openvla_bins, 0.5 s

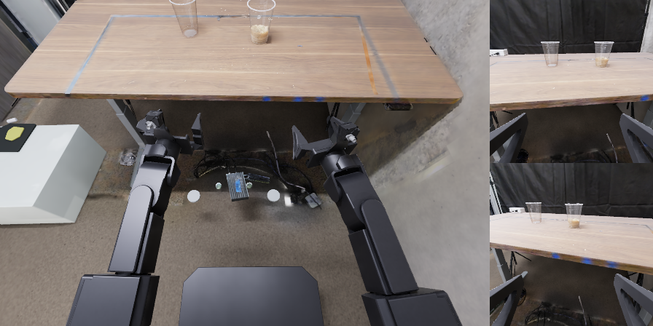R 170 -90 529, -27 -84 48, 96 -24 13, 99. L -165 -119 550, 13 -86 49, 99 11 -6, 99. Base. Camera 492, 0 -50 -87

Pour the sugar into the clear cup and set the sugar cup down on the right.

128 128 128 128 128 128 253 128 128 128 128 128 128 253 148 131 128
